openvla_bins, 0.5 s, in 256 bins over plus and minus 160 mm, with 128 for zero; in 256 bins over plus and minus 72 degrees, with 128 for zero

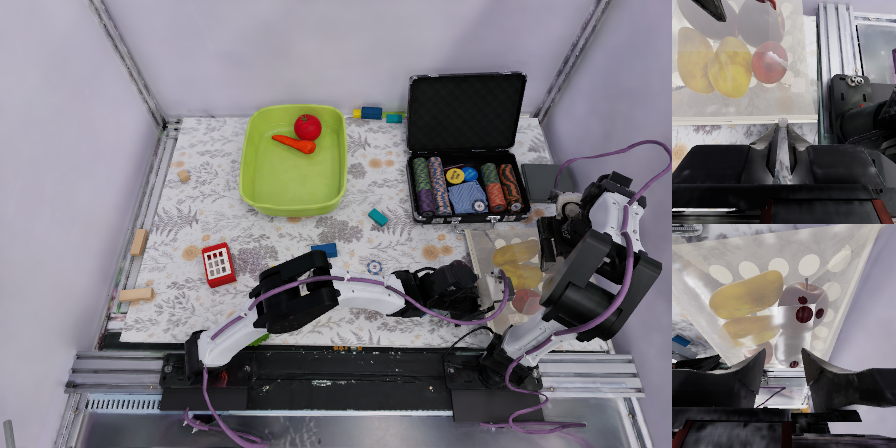R 496 90 933, 2 38 92, 100 -1 -2, 59. L 328 197 929, 88 23 41, 4 83 -55, 15. Camera 950, -2 -51 -86

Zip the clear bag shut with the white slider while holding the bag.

128 127 138 128 128 128 168 128 125 130 128 128 128 0
